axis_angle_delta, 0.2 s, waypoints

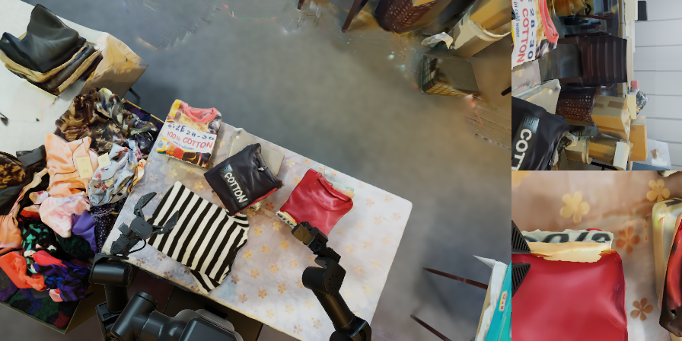R 483 -196 94, 18 30 -93, 95 -28 10, 9. L 378 339 236, 94 -25 -24, -25 -97 0, 108. Camera 464 17 1389, 13 5 -99, 40 -92 0

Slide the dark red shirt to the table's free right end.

right position: 0.0 0.0 6.0; rotation: -0.25 0.95 0.17 0.5; gripper: 0.0
